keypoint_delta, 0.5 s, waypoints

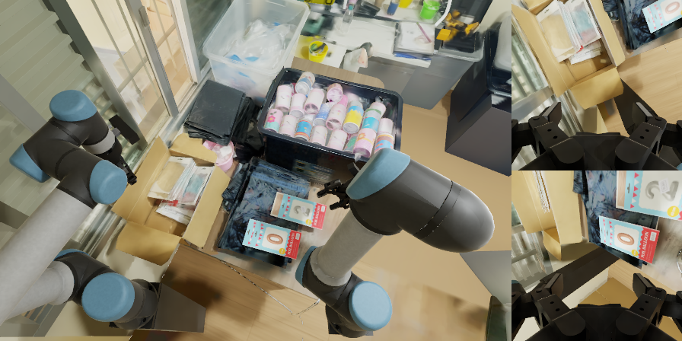R 265 1009 444, -76 63 -15, 65 72 -23, 85. L -387 742 420, -1 100 1, 73 2 -69, 85. Camera 1362, 0 87 50, 100 0 0

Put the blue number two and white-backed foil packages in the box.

R469627455491386530409437575 L500500500
